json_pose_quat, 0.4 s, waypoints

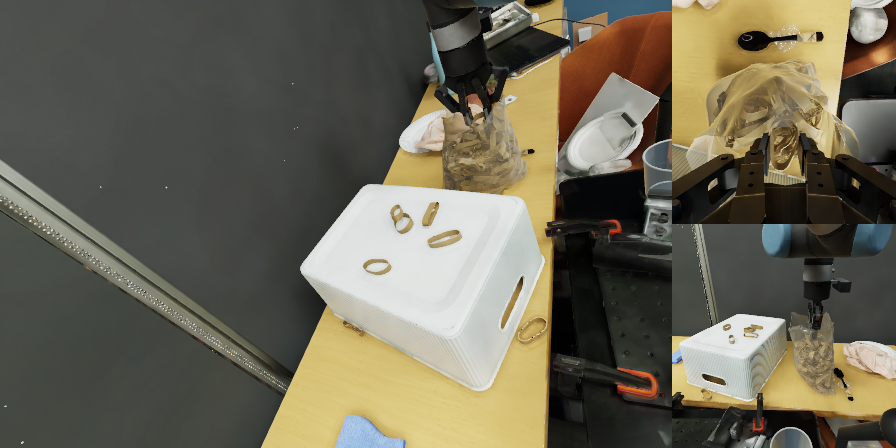R 571 -209 210, 1 -1 -100, -98 -22 0, 24. Camera 295 380 577, 70 -43 -57, -71 -52 -48
{"arm": {"position": [0.571, -0.209, 0.210], "rotation": [0.001, 0.780, -0.625, 0.004], "gripper": 0.024}}

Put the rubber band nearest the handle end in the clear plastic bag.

{"arm": {"position": [0.571, -0.209, 0.205], "rotation": [0.001, 0.780, -0.626, 0.001], "gripper": 0.022}}
